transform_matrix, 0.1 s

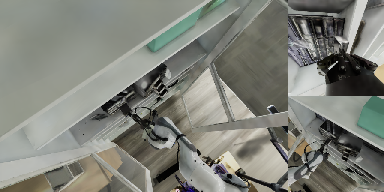R 774 197 48, 87 37 -33, -35 -2 -94, 8. Camera 608 194 1124, 21 -13 -97, -54 -84 0
matrix: 0.355 -0.348 0.868 0.774 -0.928 -0.021 0.372 0.197 -0.111 -0.937 -0.331 0.048; gripper: 0.008

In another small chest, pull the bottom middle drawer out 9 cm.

matrix: 0.359 -0.342 0.868 0.755 -0.928 -0.030 0.372 0.195 -0.101 -0.939 -0.328 0.048; gripper: 0.000
